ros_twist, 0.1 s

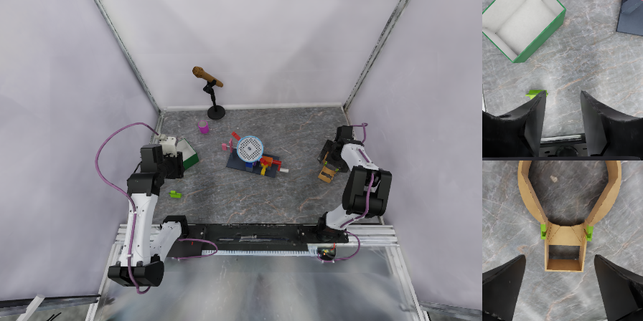R 309 -380 76, 33 -21 -92, -53 -85 0, 84. L 216 296 236, 71 -6 -70, -9 -100 -1, 39. Camera -173 0 971, 50 5 -87, 1 -100 -5

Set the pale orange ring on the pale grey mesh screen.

right_twist: {linear: {x: -0.008, y: 0.005, z: -0.002}, angular: {x: 0.01, y: 0.01, z: 0.10}}
right_gripper: {position: 0.084}
left_twist: {linear: {x: 0.000, y: 0.000, z: 0.000}, angular: {x: 0.00, y: 0.00, z: 0.00}}
left_gripper: {position: 0.040}
